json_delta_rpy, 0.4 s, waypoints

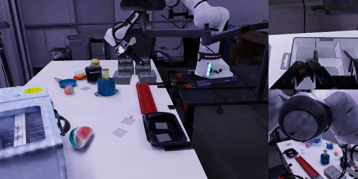R 362 -325 70, -77 5 -64, 6 100 0, 49. Camera 500 1313 534, -4 -92 -38, -100 5 0

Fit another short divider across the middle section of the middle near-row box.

{"arm": {"rotation": {"roll": 0.0, "pitch": 0.0, "yaw": 0.1}, "grip": 0.70}}
